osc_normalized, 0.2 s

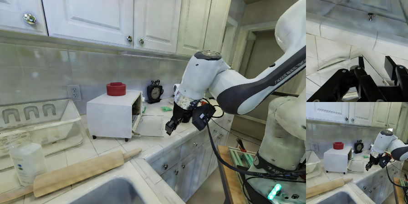R 422 51 117, 25 -31 -92, 35 91 -22, 39. Camera 362 535 399, 29 -91 -31, -94 -32 6

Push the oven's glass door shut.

[0.040, -0.007, -0.172, -0.113, -0.166, -0.089, 0.77]
